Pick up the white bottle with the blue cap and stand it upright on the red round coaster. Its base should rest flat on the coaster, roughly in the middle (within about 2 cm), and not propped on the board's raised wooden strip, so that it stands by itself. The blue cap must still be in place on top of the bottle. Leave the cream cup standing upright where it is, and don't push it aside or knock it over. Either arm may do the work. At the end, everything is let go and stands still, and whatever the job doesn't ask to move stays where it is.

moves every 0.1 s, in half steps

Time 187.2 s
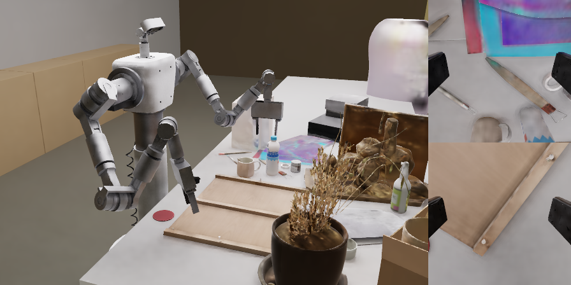C519 R478684591525597492528485405094e420670580 L571679783501600498593499462094e518654773

R509492514501498497500
R517484528503498497500
R533470554508494493500
R546458575510492488500e560482519
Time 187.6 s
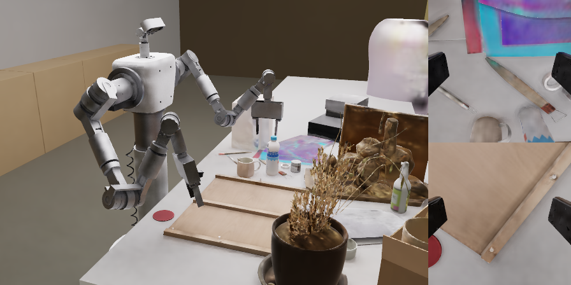C519 R484679599529596497531487406094e427669584 L571679783501600498593499462094e518654773

R555452593512490485500e569478526
R562450601512486485500
R564452606512488487500
R564454606512488487500
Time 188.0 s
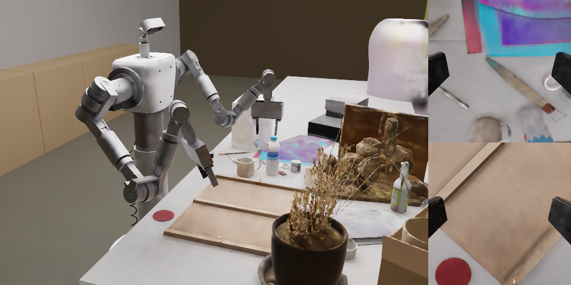C519 R497668620539592508539492408094e442665592 L571679783501600498593499462094e518654773

R566458610512488485500e554482544
R565462608513488484500e545482541
R565464608512486485500
R566466610512488485500
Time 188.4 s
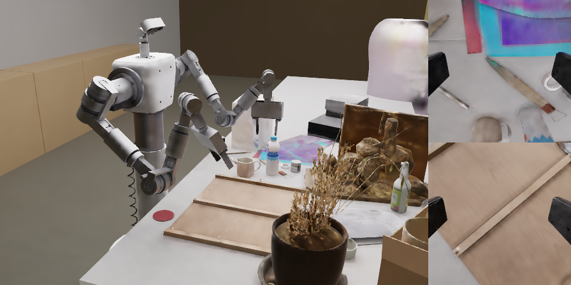C519 R511660643547586521547495412094e453661603 L571679783501600498593499462094e518654773

R567470612513488484500
R566472610514488486500
R564476611512488487500
R565478613512488485500
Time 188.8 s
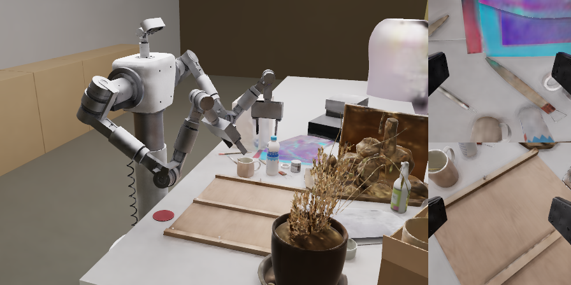C519 R526654667554577533555498416094e458660616 L571679783501600498593499462094e518654773

R567480612514488486500
R567484614514488486500e508504574
R565490613512490487500e503506571
R563494615512488487500
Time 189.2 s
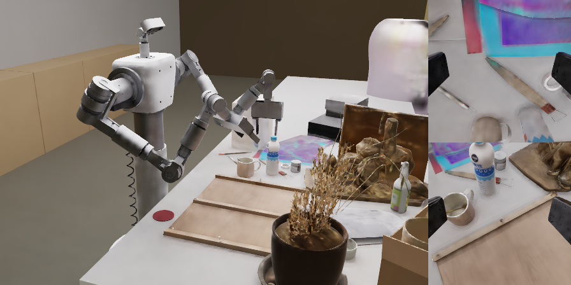C519 R541651691558567546562499422094e460661629 L571679783501600498593499462094e518654773

R559500604512488487500
R555506597511490490500
R538506569507494491500
R523506545506496493500
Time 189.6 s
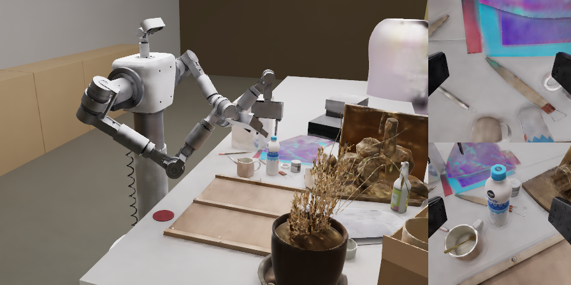C519 R551651708560559554568499426094e460661637 L571679783501600498593499462094e518654773

R510506522e501500497
R500502506e505496490
hold
hold
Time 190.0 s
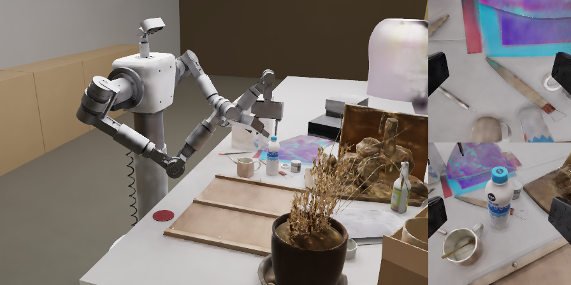C519 R552652710560558555568498427094e460661637 L571679783501600498593499462094e518654773

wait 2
R507516508
R516528515
R532550529
R545566541
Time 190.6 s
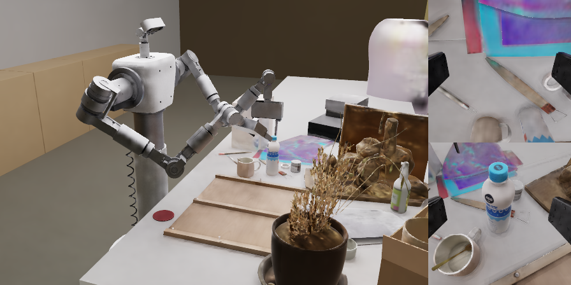C519 R556658713560558555568499426094e459662638 L571679783501600498593499462094e518654773

R548572549e504496516
R551570552e511488517
R552562549
R550554550
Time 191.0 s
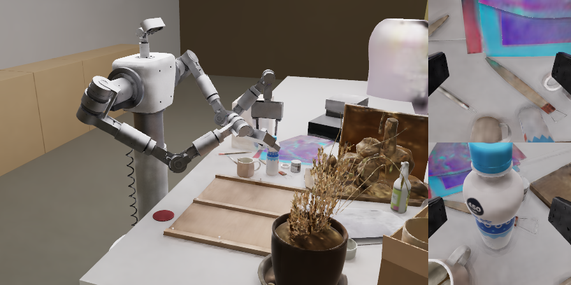C519 R568673723560559554567499426094e460660643 L571679783501600498593499462094e518654773

R535536538
R522524526
R512510515
R502502506e507494495
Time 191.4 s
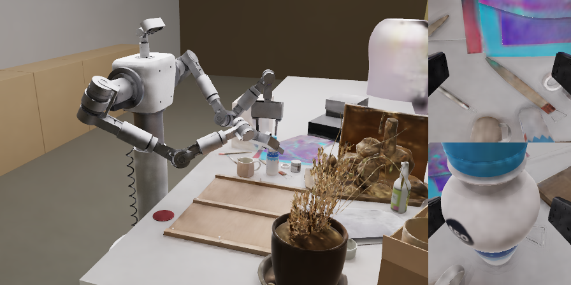C519 R574680728560559554567499426094e462658648 L571679783501600498593499462094e518654773

Re505496492
hold
hold
hold
hold
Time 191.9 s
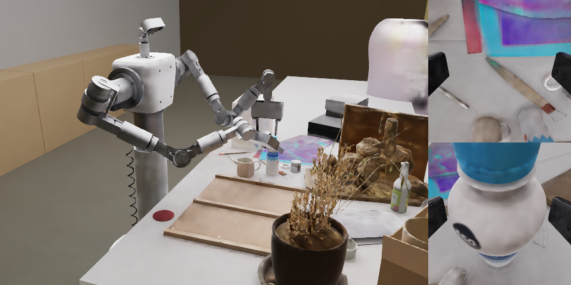C519 R574679729560558554568499427094e463657647 L571679783501600498593499462094e518654773

R500500500500500500460
R500500500500500500460
R500500500500500500460
R500500500500502500460
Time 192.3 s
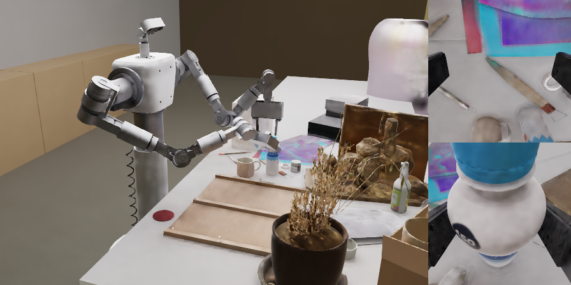C519 R574679729560558554568499427059e463657647 L571679783501600498593499462094e518654773

R500500500500500500460
R500498500500500500460
R501500497498502501460
R500484500
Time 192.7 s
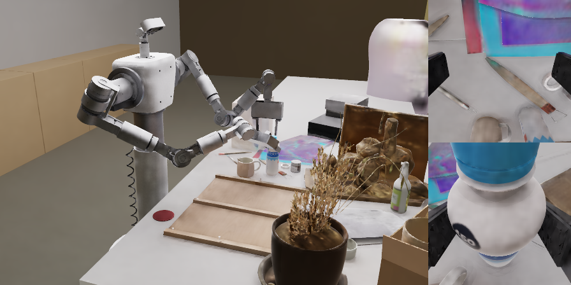C519 R574679729560558554567499426059e463657647 L571679783501600498593499462094e518654773

R500468500
R498438501500496500490
R497412499
R487390488500492500490
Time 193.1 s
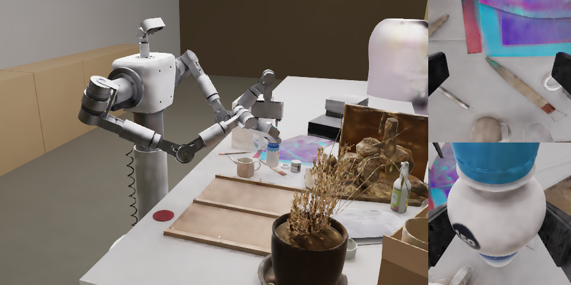C519 R573667728560559555568499427059e467652646 L571679783501600498593499462094e518654773

R475378479500486500490
R453390460500484500490
R432408442499486498490
R418434428500488500490
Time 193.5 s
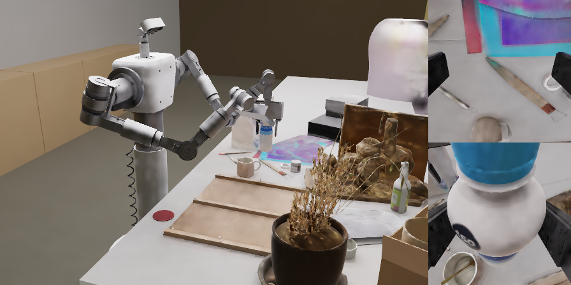C519 R560641720552559562577498437059e472646636 L571679783501600498593499462094e518654773

R410454422500486500490
R406466417500486500490
R403478416499486503490e477528455
R403484414498486501490e474530463
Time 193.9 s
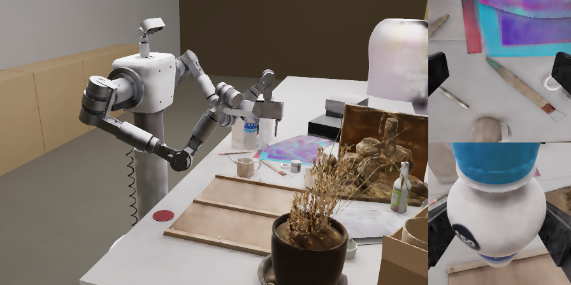C519 R539634702544559568584499446059e468650624 L571679783501600498593499462094e518654773

R401486415500488500490
R401492415500488500490
R401496415500486500490
R401498415501486502490
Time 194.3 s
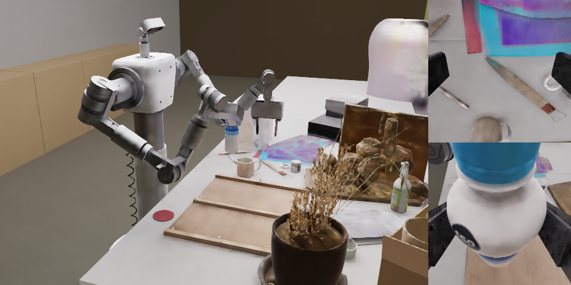C519 R517632684536558572590498456059e462655613 L571679783501600498593499462094e518654773

R401498415500488500490e471520466
R401502415500488500490e469518469
R401504415501486502490
R401506415498486501490
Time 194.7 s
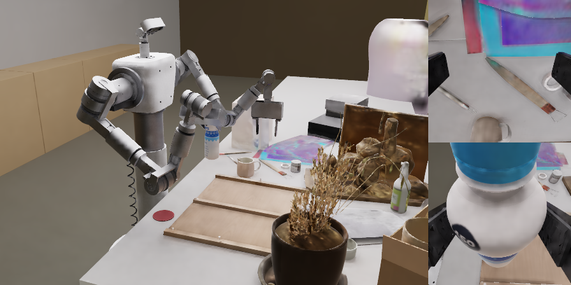C519 R495632666528558576594499466059e455659603 L571679783501600498593499462094e518654773

R401510415498486501490
R399514416500486500490
R399516416500488500490
R401524417499488503490
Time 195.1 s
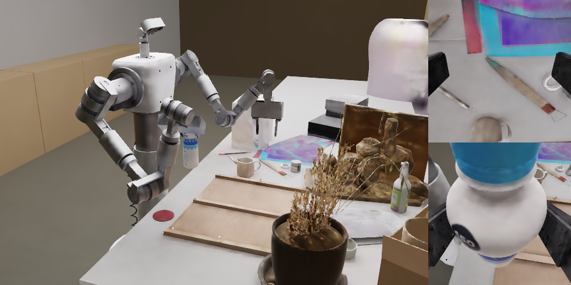C519 R472635648520558579597499477059e443662592 L571679783501600498593499462094e518654773

R401530417499486503490e404520418
R405544422500486500490e377528419
R410558422501488502490
R429586441499488503490
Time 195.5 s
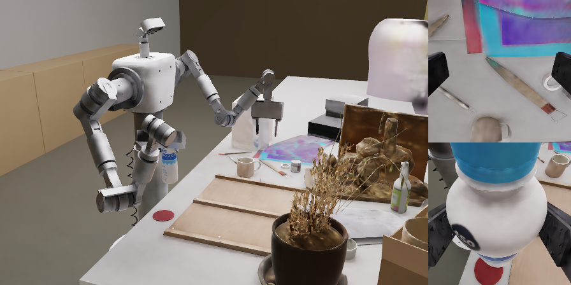C519 R453646632511558580599498489059e420669580 L571679783501600498593499462094e518654773

R448610457499488503490e363548499
R470606477499490504490e372536498
R486600490499494504490
R495572498
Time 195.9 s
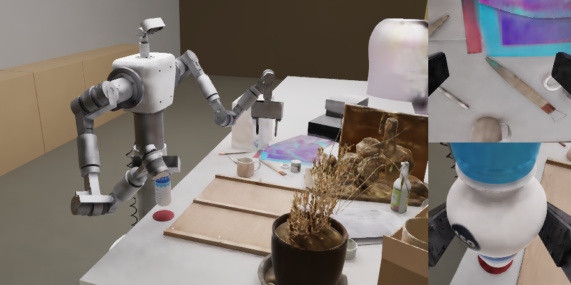C519 R447665627505559581600497496059e400676581 L571679783501600498593499462094e518654773

R498546501e449504495
R498522501e467496486
R497508499
hold
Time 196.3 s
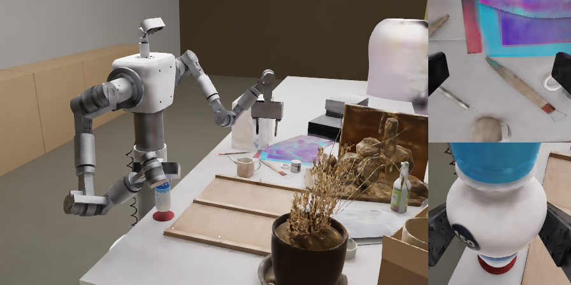C519 R447671627504559581600499496059e393677581 L571679783501600498593499462094e518654773

hold
R498510501
R497520503
R497526503
R499528503e471500496
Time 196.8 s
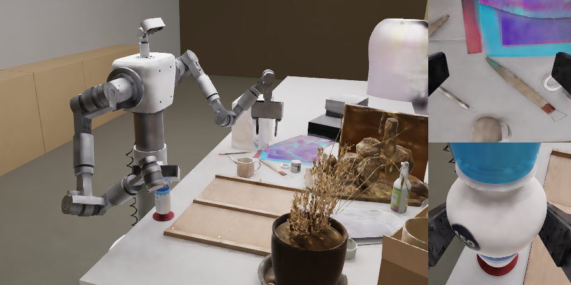C519 R447675628504558581600498496059e390678582 L571679783501600498593499462094e518654773

R501522502e476496492
R497516499
R499512498
R500510500
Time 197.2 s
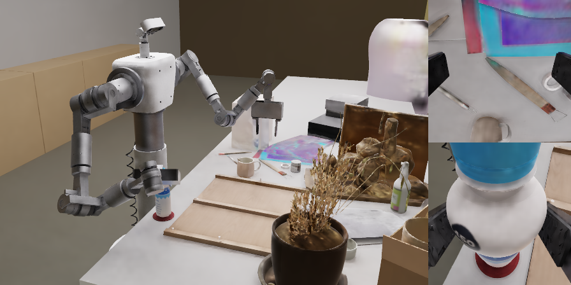C519 R447678628504558581600498496059e387677582 L571679783501600498593499462094e518654773

R500504500
hold
hold
hold
R500500500500500500536
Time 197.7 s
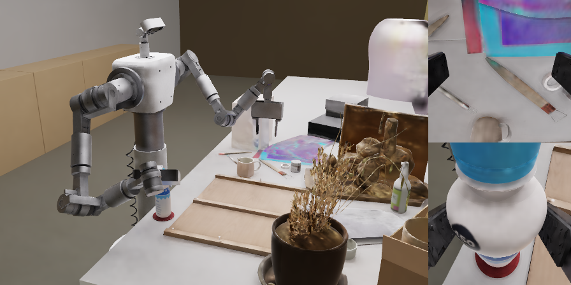C519 R447678628504558581600498496064e387677582 L571679783501600498593499462094e518654773

R500500500500500500536
R500492487500500500525
R499482475
R498466454
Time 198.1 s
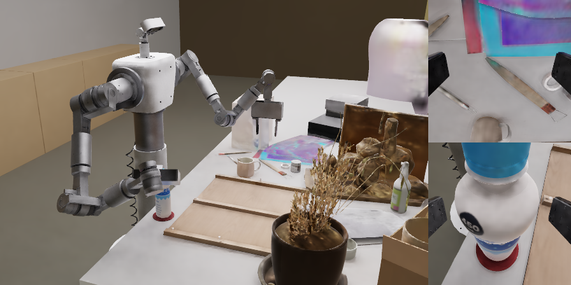C519 R447677626504559581600498496094e387677580 L571679783501600498593499462094e518654773

R497452435
R497448429e510456439
R498450430e502450435
R498462448
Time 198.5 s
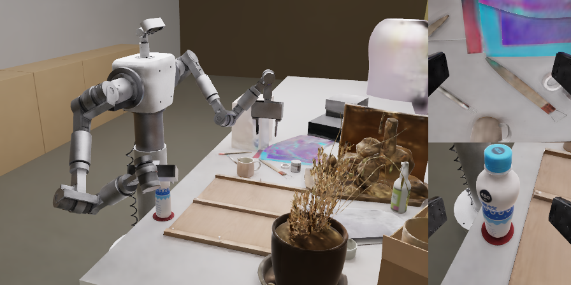C519 R446666610505559581600498496094e390668568 L571679783501600498593499462094e518654773

R500474464
R500488483
R501498496e492492490
R500500500e491494493
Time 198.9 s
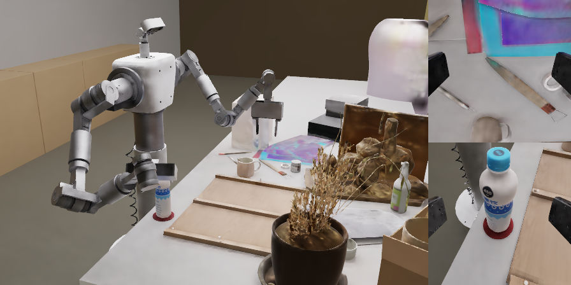C519 R446663606504559581600499496094e390665565 L571679783501600498593499462094e518654773

hold
hold
hold
hold
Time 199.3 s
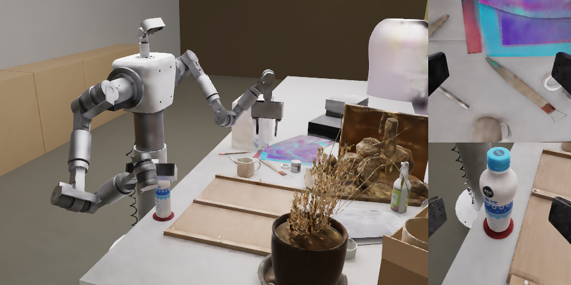C519 R446663606504559581600499496094e390665565 L571679783501600498593499462094e518654773

hold
hold
hold
hold
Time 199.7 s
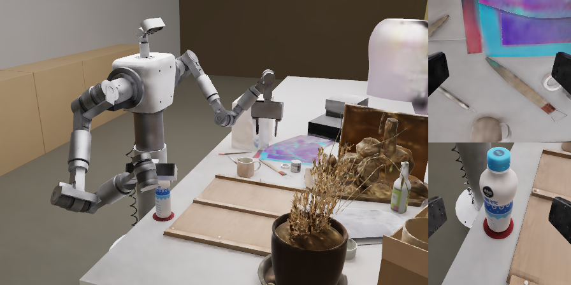C519 R446663606504559581600499496094e390665565 L571679783501600498593499462094e518654773

hold
hold
hold
hold
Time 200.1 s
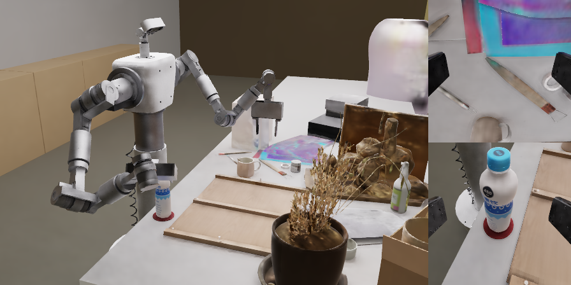C519 R446663606504559581600499496094e390665565 L571679783501600498593499462094e518654773

done
